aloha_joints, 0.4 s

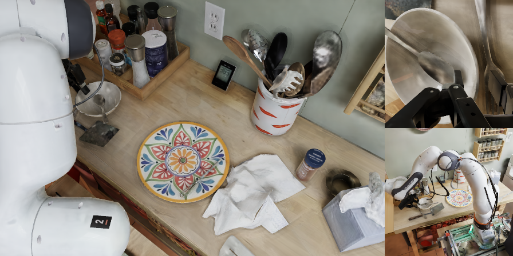R joints 38 37 25 -97 -33 99 69, 350 420 46, 3 -55 -83, -11 83 -55, 34. Camera 15 -271 821, 46 34 -82, 60 -80 1
[0.659, 0.653, 0.430, -1.686, -0.584, 1.729, 1.207, 0.39]

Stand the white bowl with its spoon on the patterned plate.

[0.649, 0.629, 0.429, -1.732, -0.602, 1.777, 1.223, 0.00]
